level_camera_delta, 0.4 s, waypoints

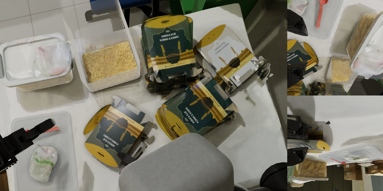R -76 1097 27, -80 40 44, -35 -91 19, 17. L -302 957 113, 34 83 44, 77 -52 38, 59. Camera 1136, 0 98 22, 100 0 0

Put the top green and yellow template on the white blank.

R508496494500500500502 L500500501500500500501
